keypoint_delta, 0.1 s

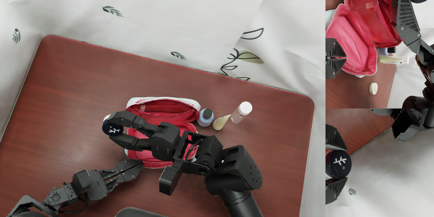R -128 815 176, -93 22 30, -1 -83 56, 54. L -72 965 93, 81 38 45, 48 0 -88, 3. Camera 1018, 0 96 27, 100 0 0

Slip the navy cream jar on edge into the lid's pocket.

R472482502528541486490561452 L500500500498499504502499496
